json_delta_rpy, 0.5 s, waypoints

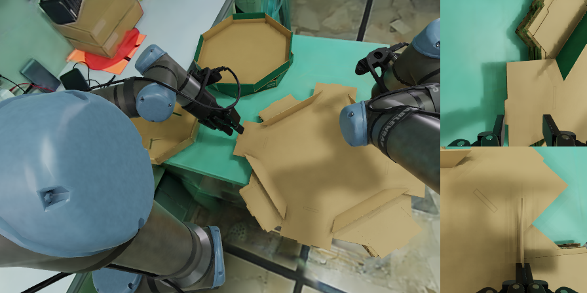R 578 -91 71, 14 15 -98, 74 -67 0, 2. L 426 239 73, 3 -57 -82, 4 -82 57, 42. Camera 91 13 751, 35 32 -88, 37 -91 -18

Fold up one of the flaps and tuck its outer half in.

{"right": {"position": {"x": 0.2, "y": -0.1, "z": -0.2}, "rotation": {"roll": 0.0, "pitch": -0.1, "yaw": 0.0}, "grip": 0.00}, "left": {"position": {"x": 1.7, "y": -14.2, "z": -27.9}, "rotation": {"roll": 0.0, "pitch": 0.0, "yaw": 0.6}}}
